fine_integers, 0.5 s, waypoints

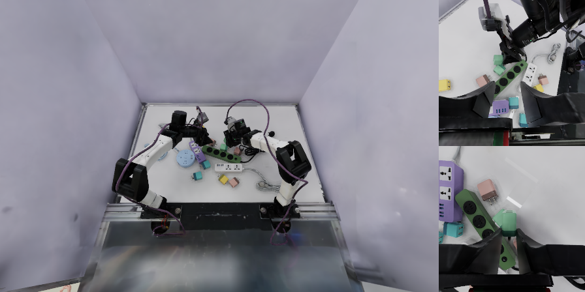R 382 -56 78, 50 45 -74, 57 -81 -11, 26. L 336 59 198, 29 -86 -41, -89 -40 20, 56. Camera -167 11 944, 52 -1 -86, -1 -100 0
38174,-5594,7762,-25599,-7469,-9338,2626,33646,5914,19840,18846,-10527,10377,5594

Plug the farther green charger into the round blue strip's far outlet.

36451,-1864,12473,-20027,-9015,-12135,0,33670,6175,19931,18063,-12122,9738,5494
